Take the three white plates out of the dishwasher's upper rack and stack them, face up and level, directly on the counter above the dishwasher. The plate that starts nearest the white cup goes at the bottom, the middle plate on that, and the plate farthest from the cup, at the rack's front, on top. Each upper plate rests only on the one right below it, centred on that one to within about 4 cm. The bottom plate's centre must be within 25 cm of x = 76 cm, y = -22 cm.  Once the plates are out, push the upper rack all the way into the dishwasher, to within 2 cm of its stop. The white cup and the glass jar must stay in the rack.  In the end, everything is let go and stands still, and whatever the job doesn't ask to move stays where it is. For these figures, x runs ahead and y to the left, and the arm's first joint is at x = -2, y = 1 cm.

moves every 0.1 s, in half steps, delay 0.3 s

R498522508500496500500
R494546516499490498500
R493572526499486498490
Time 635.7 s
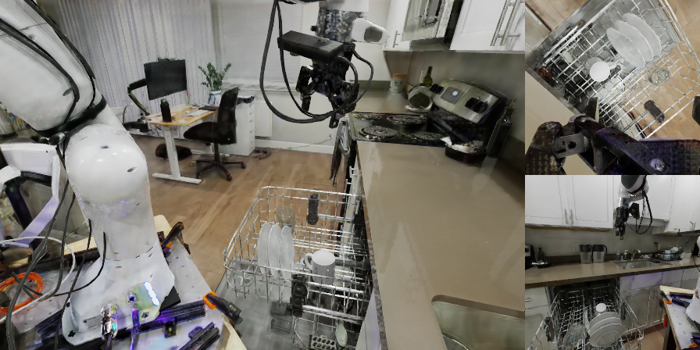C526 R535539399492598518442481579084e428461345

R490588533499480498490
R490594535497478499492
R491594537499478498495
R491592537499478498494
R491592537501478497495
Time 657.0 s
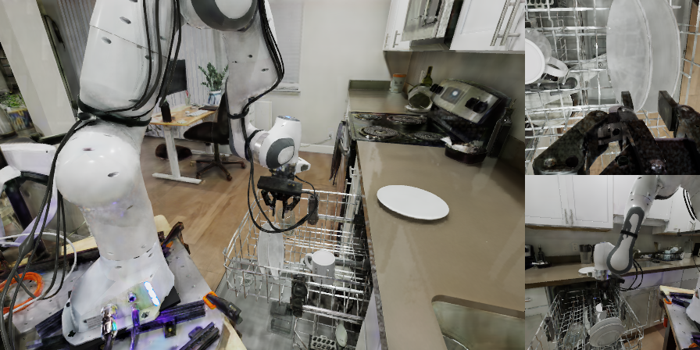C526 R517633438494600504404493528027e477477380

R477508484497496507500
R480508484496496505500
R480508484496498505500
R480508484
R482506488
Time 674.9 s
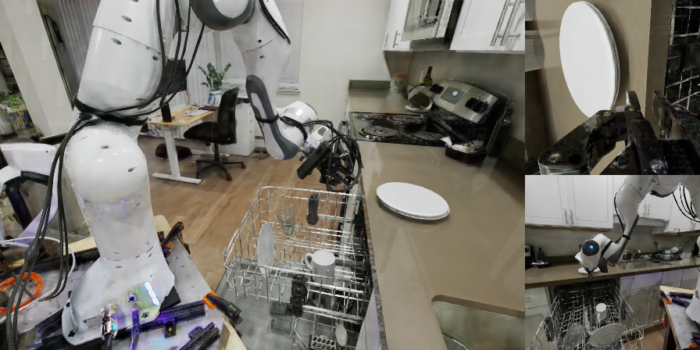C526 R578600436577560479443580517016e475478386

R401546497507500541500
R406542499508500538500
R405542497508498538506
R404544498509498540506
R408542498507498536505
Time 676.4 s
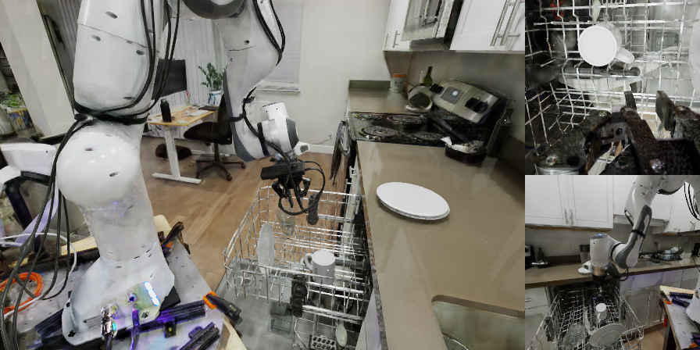C526 R532622438524597493407525527023e473474378

R419546507510498534505
R424544508509498532500
R434538509508498528500
R447532510508500523500
R454526510506500520500
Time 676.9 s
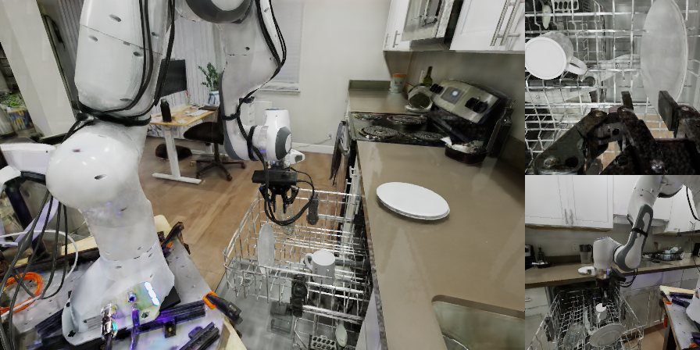C526 R518628437505600498404505527027e476475376

R459522510506500517500
R462520511505500516500
R463518509505498516500
R463518509505498516500
R464518511505500516500
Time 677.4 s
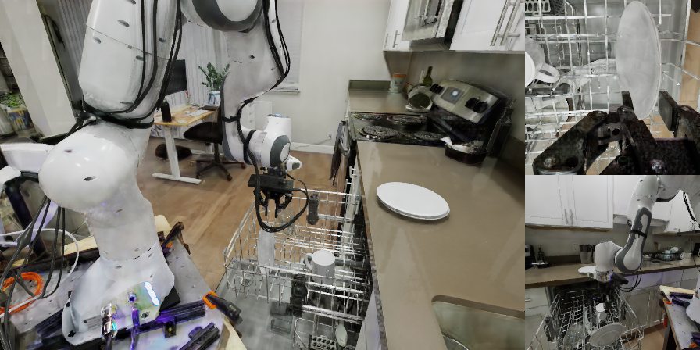C526 R511632438495600501404495527027e480477374

R468516509504500514500
R473514510503500512500
R478512510502500511500
R479508509504500509500
R482508509503500508500
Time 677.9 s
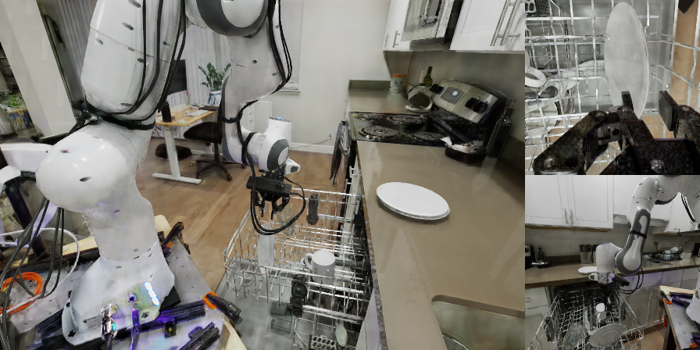C526 R508634438490600503404490527027e482478373

R484506508503498508500
R484508508503498508500
R485506507502500506500
R491506504
R497502502
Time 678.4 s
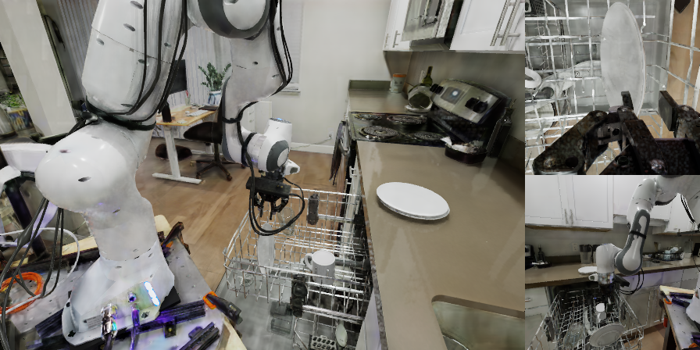C526 R506634438489599503404488527027e482479373

hold
hold
R503498501
hold
hold
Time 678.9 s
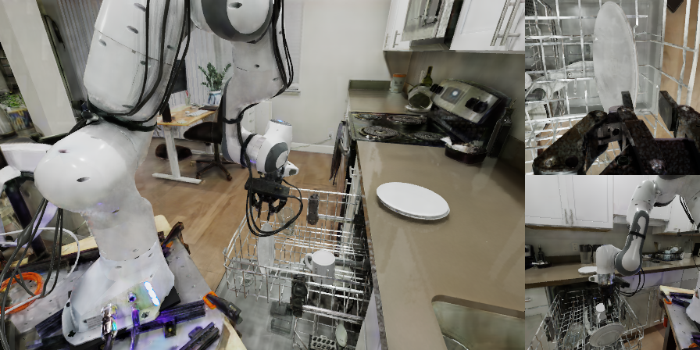C526 R505635439486599504405486527027e484480373

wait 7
R497522499
R496544500
R492568503
R493578507
R495580510
R497570509
R501552509
R503544508
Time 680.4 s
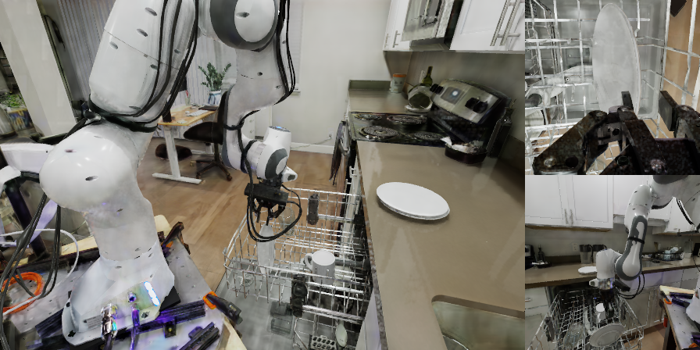C526 R503641438486599503404485526027e486483376

R503536508
R503534508
R500534507
R500534507
R502532506
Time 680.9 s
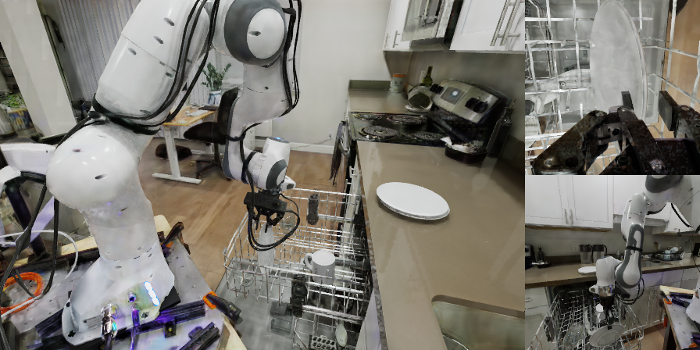C526 R502649439485599503405485526027e490489381

R502532506
R503526505
R502520503
R502516503
R502512503
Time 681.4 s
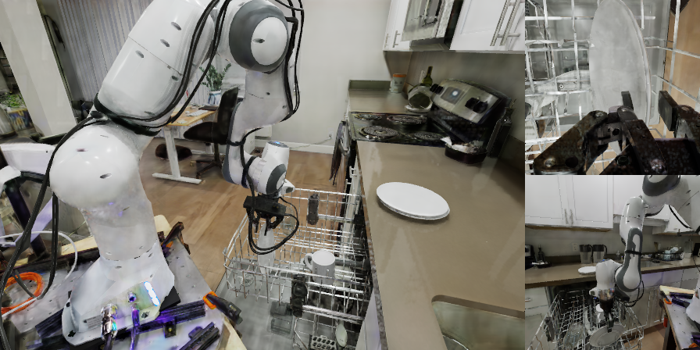C526 R502653439485599503405485526027e491491383

R502512503
R502512503
R499510503
R499508503
R501504502
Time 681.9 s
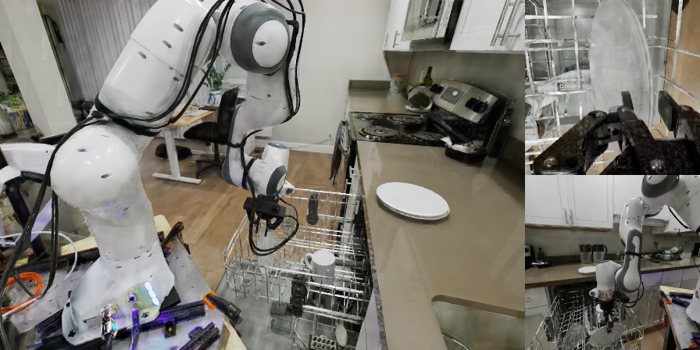C526 R502654440486599503405485526027e492492384

hold
hold
hold
hold
hold
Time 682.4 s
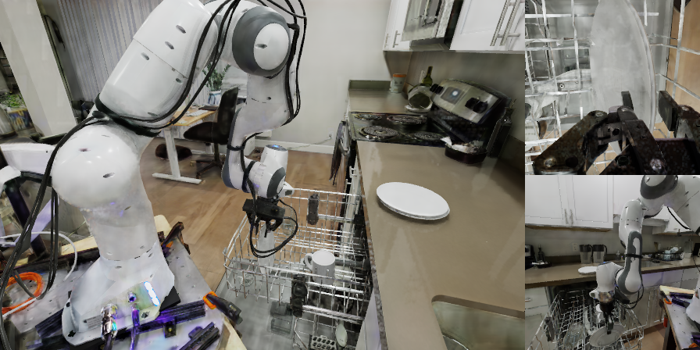C526 R502655440486599504405486527027e492493384

hold
R499498498501500502473
R499498498501500502473
R499498498501500502475
R499498498501500502484
R499498498501500502492
R505496497500500500493
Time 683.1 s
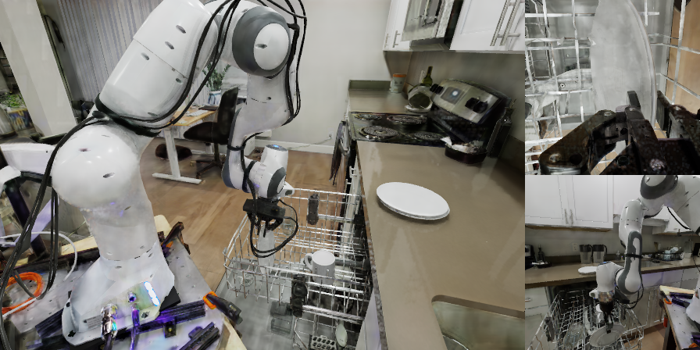C526 R502655440486599504405486527012e492493384

R503496498500500500493
R503498498
R503498498
R503498498
R503498498
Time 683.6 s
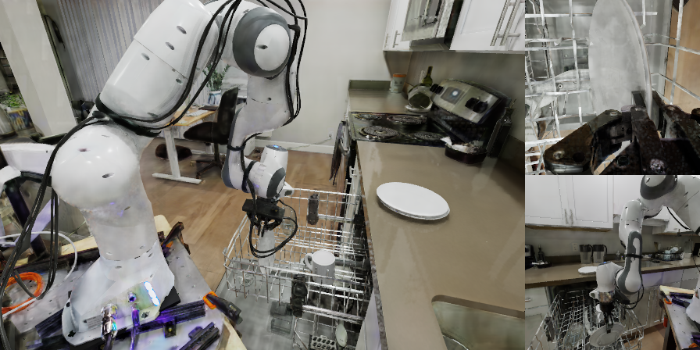C526 R502655440486599504405485527008e493493384

R499474498
R496452500
R487408501
R478368500
R472336497
R466322488494496494493
R486330478489496479493
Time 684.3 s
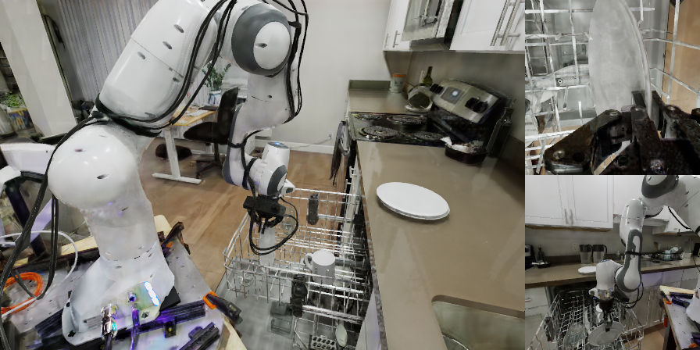C526 R502651442485599506405484528008e491490381

R507346467483496466493
R531372463480498454493
R544388465478502448493
R554398470480504444493
R560404475481504441493
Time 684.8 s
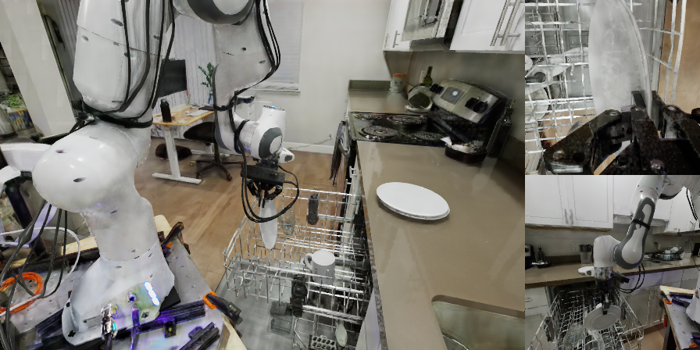C526 R504624444492600505404491526008e474473372

R565404479484504442493
R567404483484504442493
R570402486484504442493
R573400491485504440493
R576398496487504439493
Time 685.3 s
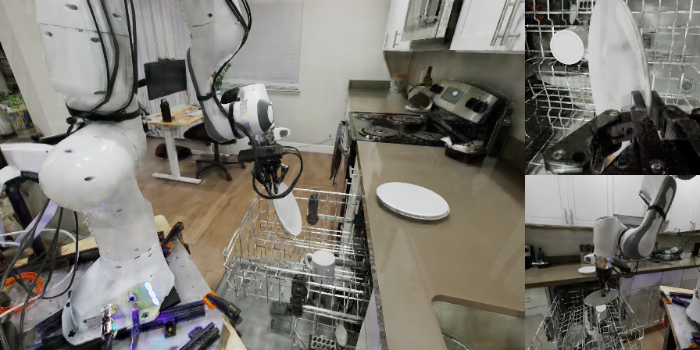C526 R515608439524597493406525524008e456465372

R579398501488504441493
R585410502491504446493
R589420505492502451493
R587434506493502457493
R590450506496500464493
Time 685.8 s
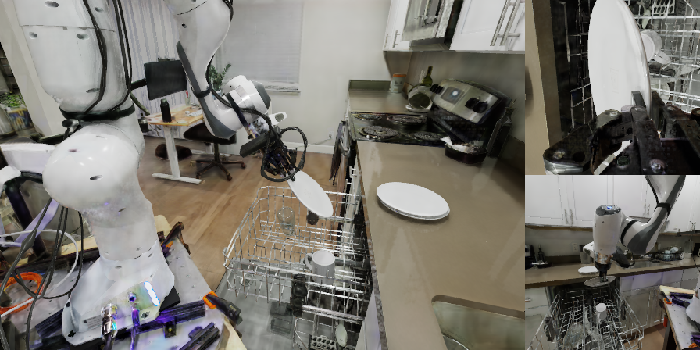C526 R529594435554582483420556520008e448463371

R593468511498500471493
R599480513498500475493
R575490516500502481493
R576500518500500486493
R581504519501500487493
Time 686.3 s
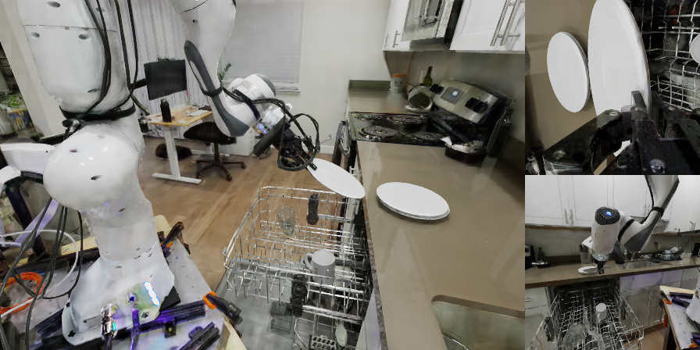C526 R546584432572566479436575516008e450463371

R594504516501500487493
R577504517503500491493
R580508517503500491493
R583510518503500491493
R595510517502500489493
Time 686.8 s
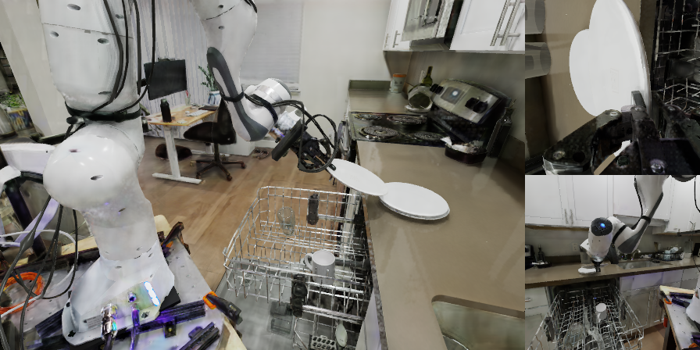C526 R560584430576560477442580515008e460466372

R577508519502500492493
R580510520502498492493
R584510520501498490493
R596510519500498488493
R577508519501498490493
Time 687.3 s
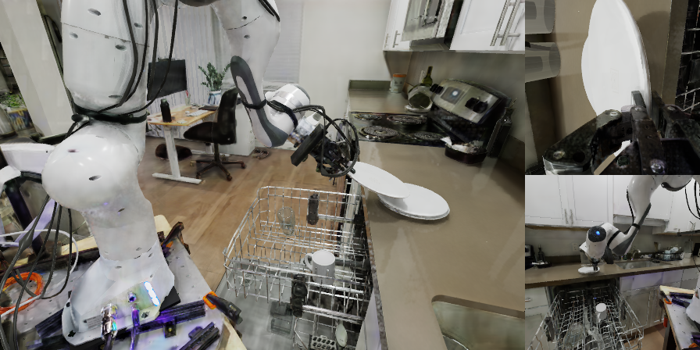C526 R574586428578557476445582515008e470471373

R580512520502498492493
R578512521502498492493
R578510521502498492493
R572508523502498492493
R557508525500496493493
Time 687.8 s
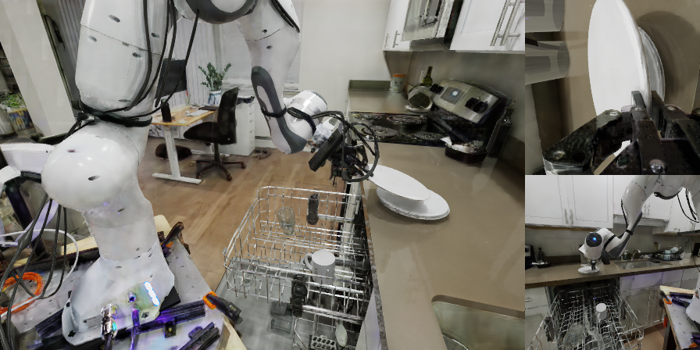C526 R588588426581554476448584514008e478476374

R548506526501496494493
R539504527501496494493
R536502527500496496493
R532502527500496496493
R529502526500496496493
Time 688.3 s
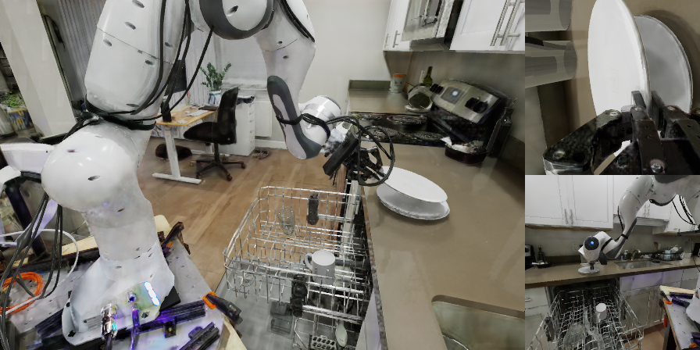C526 R599589425582552475450586515008e484480374

R528502525500494496493
R528502525498494497493
R523502525498494497493
R517502527498494497493
R511500528499494498493
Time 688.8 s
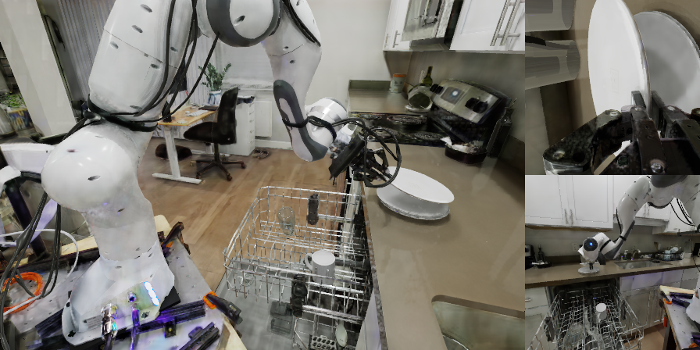C526 R603590425583550475452586515008e487483375

R508500528
R507498529
R506498527
R505500526
R502502522
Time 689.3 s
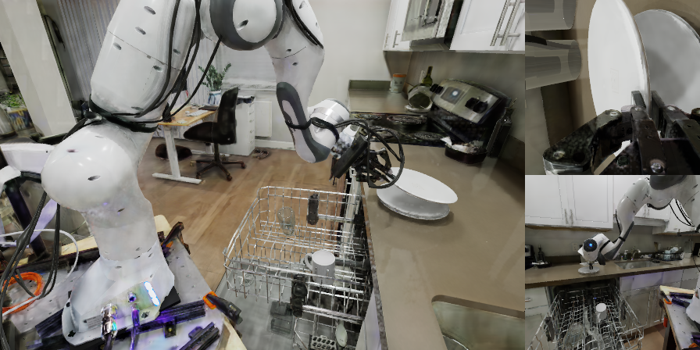C526 R605590425583550475452587515008e488484375

R501502513
R500502504
hold
R500498496
R501498497
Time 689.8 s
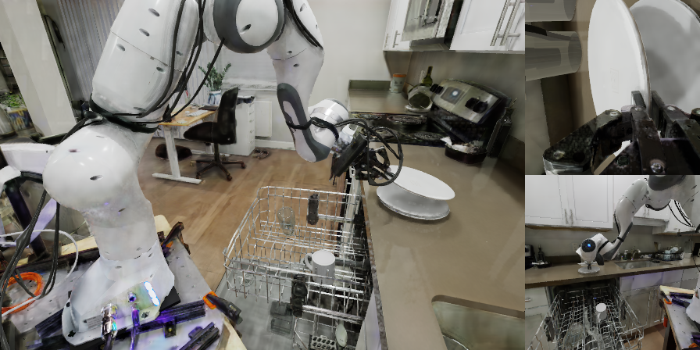C526 R606590429584549476452587513008e488485376

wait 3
R497512499
R499526498
R499538498501500497493
R499546498
R500544500
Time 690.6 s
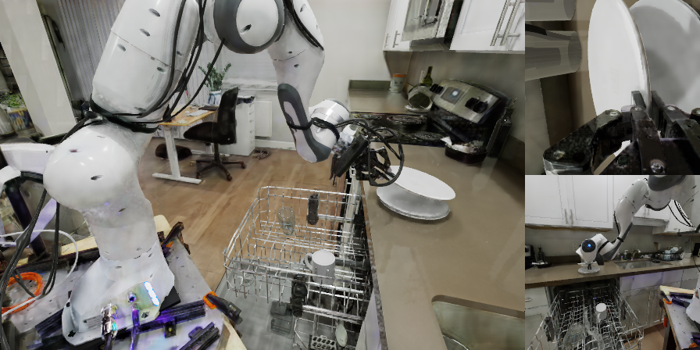C526 R606590428584549477452587513008e489485376

R500534500505504497493
R501524502505504497493
R504520502504504495493
R504518502504504495493
R503520501504506495493
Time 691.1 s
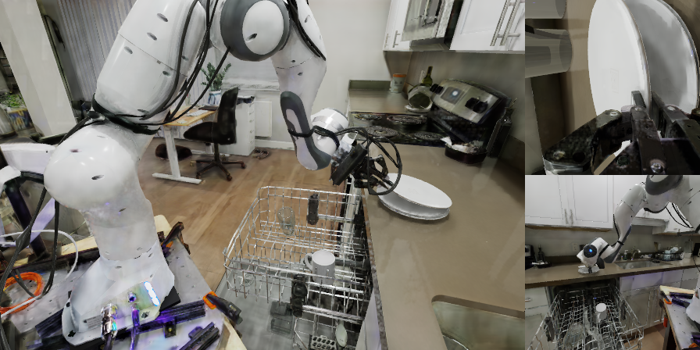C526 R606597428584550477451587511008e491488377

R503520501504506495493
R502514499504506495493
R502514499502506496493
R501512497503506498514
R499512498503506498509
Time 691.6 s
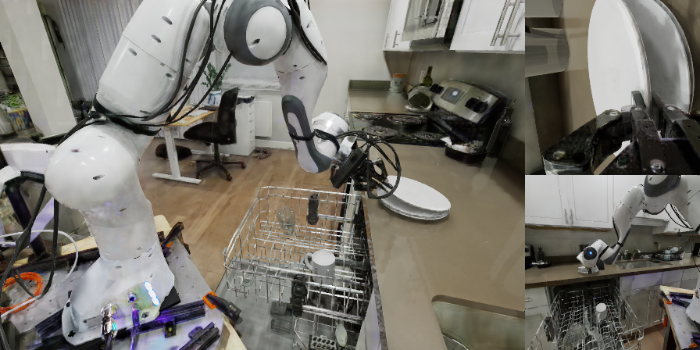C526 R606599428584549478452587511008e492489378

R498512497503504498509
R498512497503504498500
R498512497
R498508497
R499504498
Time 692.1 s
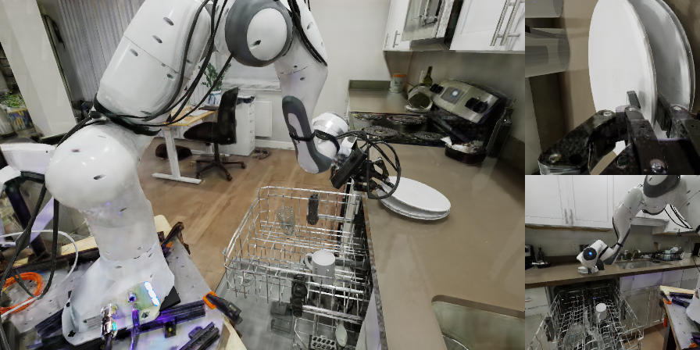C526 R606600429584549478453587512016e492490378

hold
hold
hold
hold
hold
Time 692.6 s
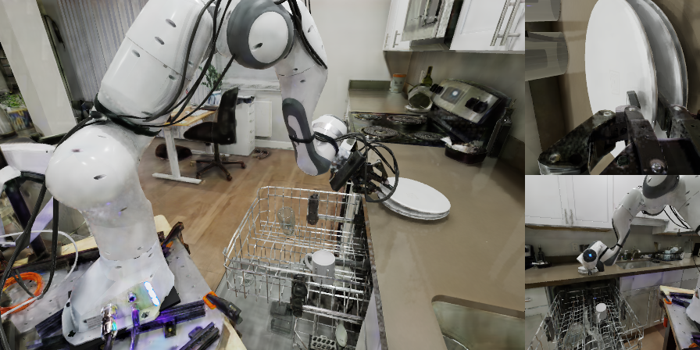C526 R606601428584549477453587514016e493490379

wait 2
R488494503
R475488506
R462484511
R450478511
R427468509
R406462509
R387466509
R375472509499504506500
R371482507500504507500
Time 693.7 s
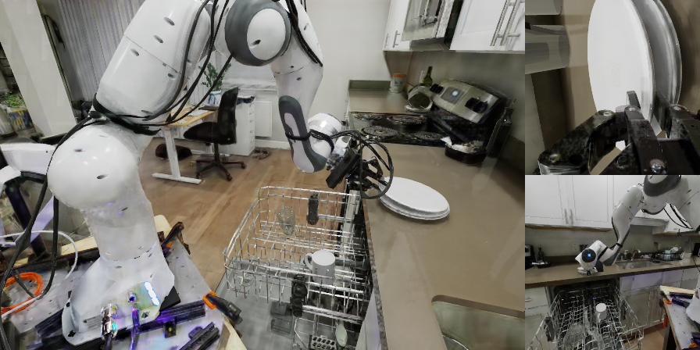C526 R602600432585547478454588513016e490489380

R397490495500504507500
R400508493498504508500
R400524493499506510500
R392538498500506512500
R407532496500504512500
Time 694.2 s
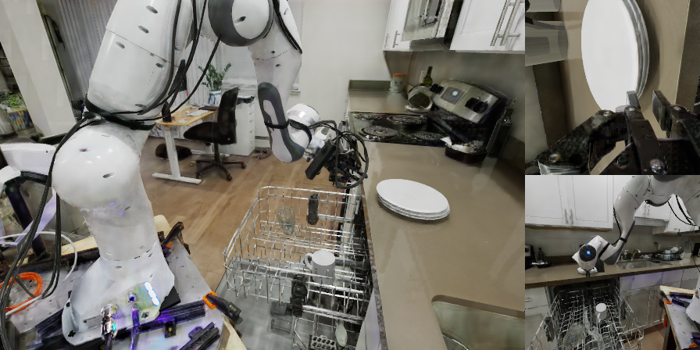C526 R587595438585548479454588514017e483482382

R405530500500504512500
R404530498500504512500
R394532502500504512500
R408526498499504510500
R405526497499504510495
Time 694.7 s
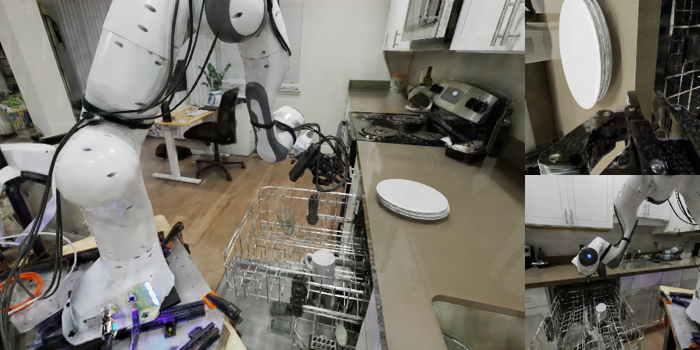C526 R574601441583552479450585515017e480481384

R404528498499504510495
R396532501499504510495
R411526495498504508500
R408528498499504510500
R406532499499504510500
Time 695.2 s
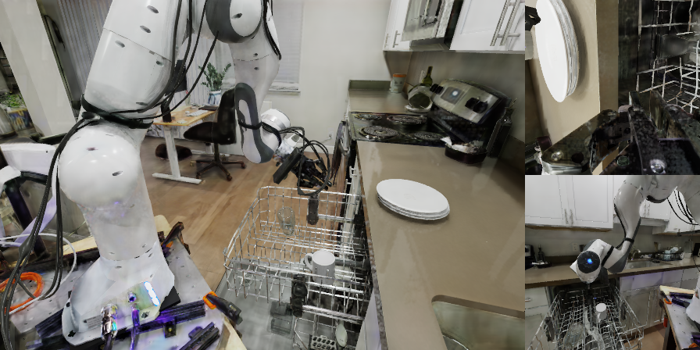C526 R560607445580556480446583516011e478481386

R398538501500504512500
R412532497499504510500
R411536498498504511500
R407540500498506511500
R398546504499506513500
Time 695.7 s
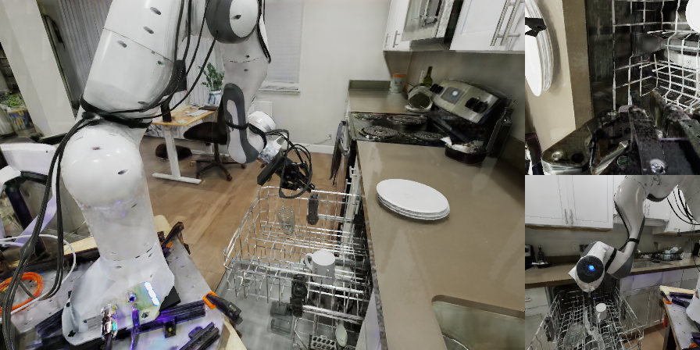C526 R547612449579559481443581517011e476481389

R415540500498504511500
R412540500498504511500
R410542501498504511500
R400546503499506513500
R415538498498506511500
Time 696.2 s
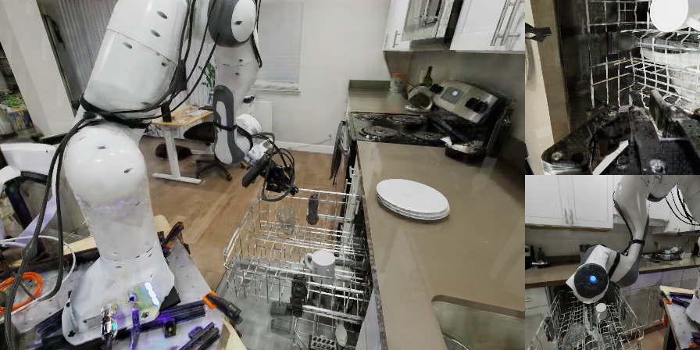C526 R533618453576562482440578518011e474482393

R412538500498504511494
R410540501498504511494
R402544504498504511495
R416536499497504509500
R415538500498506511500
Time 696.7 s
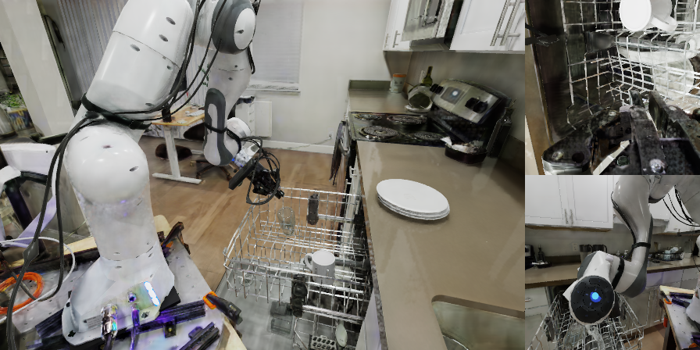C526 R520624457573566483437575519007e473484397

R412540504498506511500
R404542510499506513496
R421536506498504511496
R417538508498504511500
R416540509496506512500
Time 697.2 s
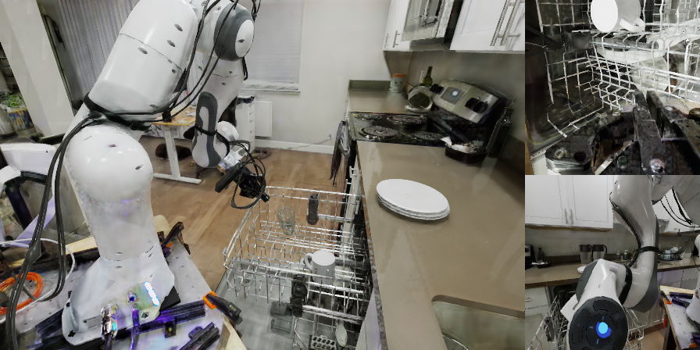C526 R507630460570569484434572519004e472487402

R405544511496506512500
R420536509497506509500
R418542510497506509500
R417548508498506511500
R409554511496506512500
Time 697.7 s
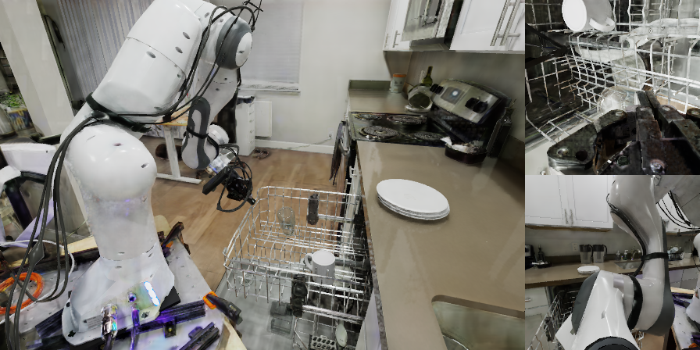C526 R494636464567572485430569520000e471491407

R427544504495506510500
R443558501495506508500
R460568497495506508500
R471576495495506508500
R478574495496504505500
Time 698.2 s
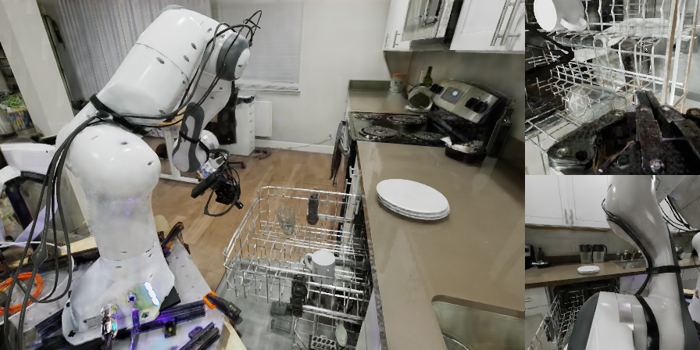C526 R482643467565575485428566520000e470497413

R482562498
R484552498
R487542499
R490536499
R490530499
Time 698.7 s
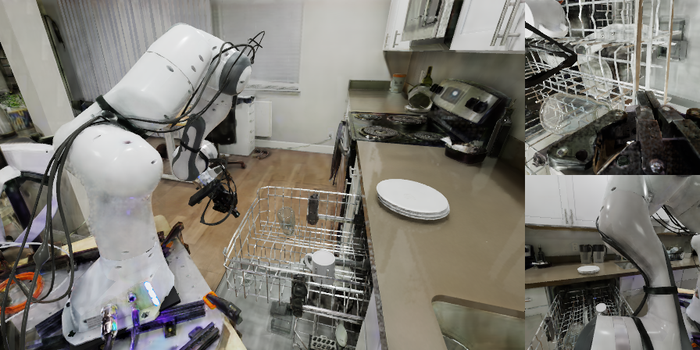C526 R478654467563576483427565521000e470506418

R489530498
R488528496
R488528496
R488526496
R486520497
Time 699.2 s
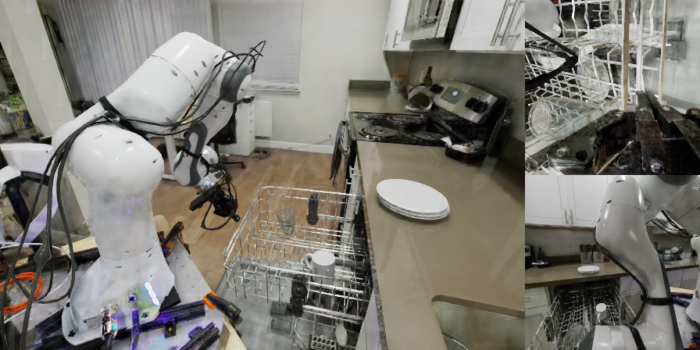C526 R479659467563576483427565521000e471510421

R486516497
R484512498
R486508497
R487508499
R490506499
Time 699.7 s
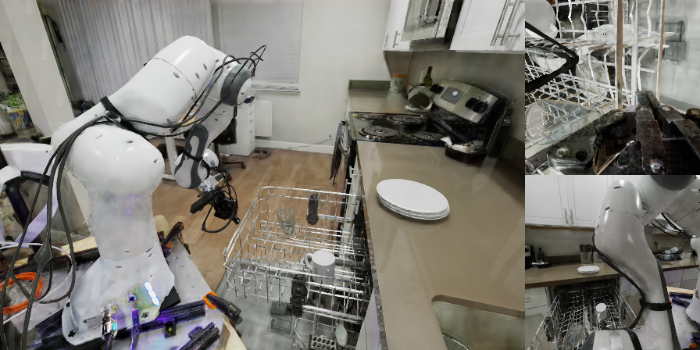C526 R479662467563575483428566521000e471512422

R494504499
hold
hold
hold
hold
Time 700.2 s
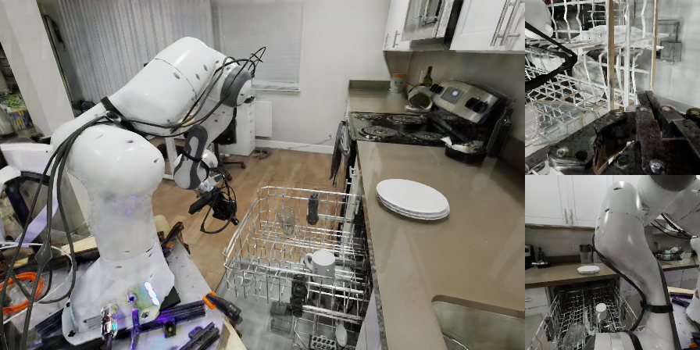C526 R477663467563576483427565521000e470513422

R515498493
R530498488
R547498484
R557496482
R567492483
R570488483
R587486480500494500500
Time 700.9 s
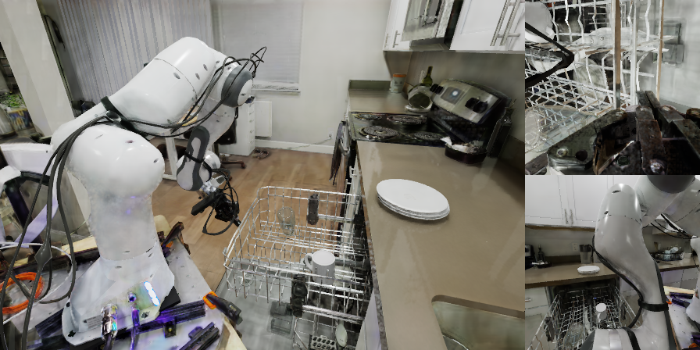C526 R481664465562576482427565522000e471513421

R615486471498492497500
R617486472497492495500
R633486466497494495500
R639486465497494495500
R641486464497494495500
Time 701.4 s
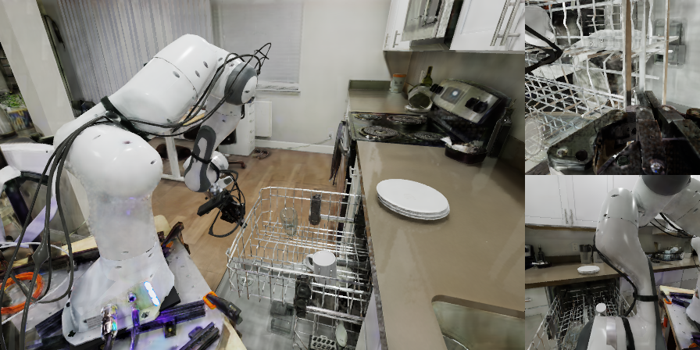C526 R487664463560578482426562524000e475511419

R615486471497492495500
R616486473497492495500
R617486472497492495500
R625486469497492495500
R610486474497494495500
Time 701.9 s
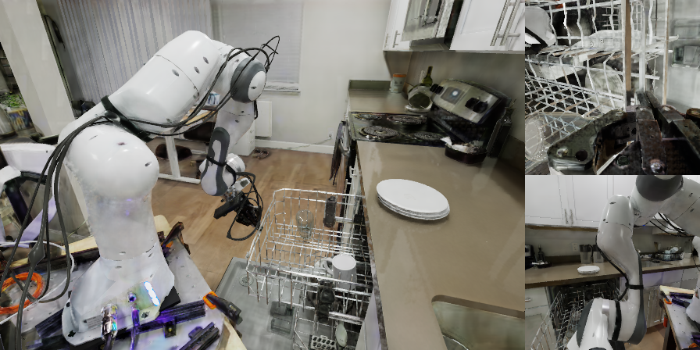C526 R503664459560578482426563524000e480510414

R617488472497494495500
R625488469497494495500
R634488468497494495500
R616488473496494493500
R620488472494494494500
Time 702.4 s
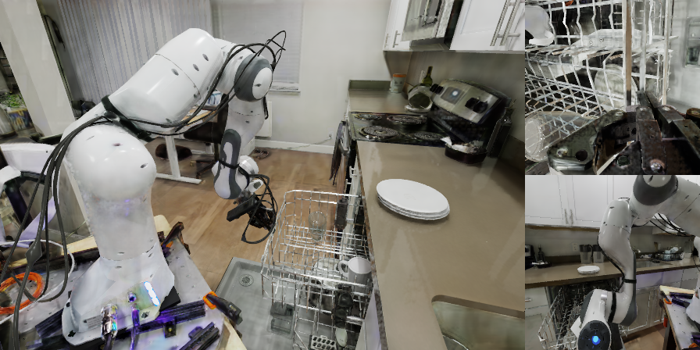C526 R516664455560578482425562524000e484509411

R624488470494494494500
R631488468496494493500
R616488473496494493500
R624488470496496493500
R630488469496496493500
